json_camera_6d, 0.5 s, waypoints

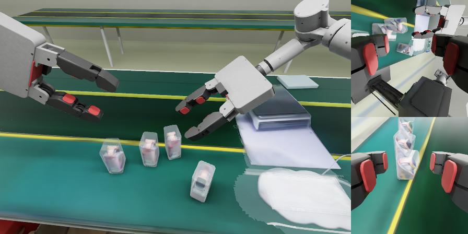R 38 19 616, -77 54 34, -24 -73 64, 106. L -209 -46 489, 83 41 38, 56 -62 -55, 106. Base. Head 0 42. Camera 595, -1 -74 -67
{"right": {"position": [0.038, 0.019, 0.616], "rotation": [-0.596, -0.412, -0.689, -0.236, -0.731, 0.641], "gripper": 0.106}, "left": {"position": [-0.209, -0.046, 0.489], "rotation": [-0.012, -0.665, 0.747, 0.560, -0.623, -0.545], "gripper": 0.106}, "base": [0.000, 0.000, 0.000], "head": [-0.001, 0.734]}

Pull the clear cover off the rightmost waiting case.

{"right": {"position": [0.050, 0.043, 0.643], "rotation": [-0.700, -0.430, -0.570, -0.180, -0.666, 0.724], "gripper": 0.106}, "left": {"position": [-0.209, -0.046, 0.489], "rotation": [-0.013, -0.664, 0.747, 0.561, -0.623, -0.544], "gripper": 0.106}, "base": [0.000, 0.000, 0.001], "head": [0.000, 0.732]}
